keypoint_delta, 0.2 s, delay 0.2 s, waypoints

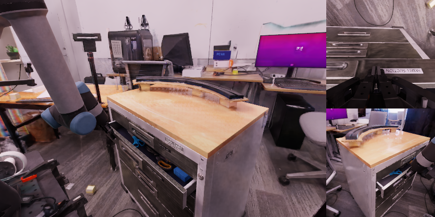R -269 434 688, 28 93 24, -65 0 76, 1. Camera 294, -1 39 92, 100 3 0

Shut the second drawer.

R545500537497500505503500498
